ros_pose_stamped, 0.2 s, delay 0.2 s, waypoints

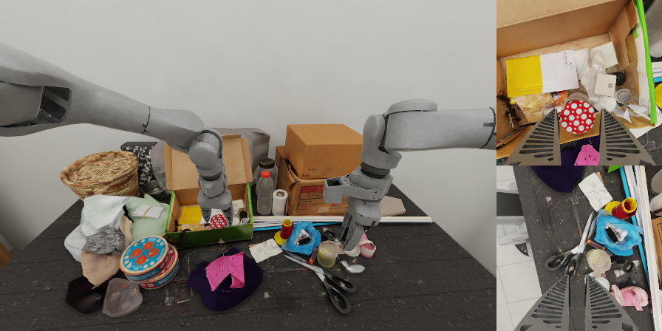R 271 -260 170, 0 0 -100, 98 -18 0, 28. L 410 128 112, 22 0 -97, -9 -100 -2, 75. Base. Camera -119 26 649, 87 0 -50, 0 -100 1
right_pose: {position: {x: 0.2706, y: -0.2597, z: 0.1696}, orientation: {x: -0.768, y: -0.641, z: -0.002, w: 0.000}}
right_gripper: {position: 0.0280}
left_pose: {position: {x: 0.4104, y: 0.1276, z: 0.1122}, orientation: {x: -0.993, y: 0.046, z: -0.112, w: 0.006}}
left_gripper: {position: 0.0748}
base: {forward: 0.0000, left: 0.0000, turn_left: 0.000}

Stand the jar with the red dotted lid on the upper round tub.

right_pose: {position: {x: 0.2715, y: -0.2596, z: 0.1695}, orientation: {x: -0.768, y: -0.640, z: -0.001, w: 0.002}}
right_gripper: {position: 0.0286}
left_pose: {position: {x: 0.4105, y: 0.1297, z: 0.1109}, orientation: {x: -0.993, y: 0.046, z: -0.112, w: 0.005}}
left_gripper: {position: 0.0569}
base: {forward: -0.0003, left: 0.0004, turn_left: 0.000}
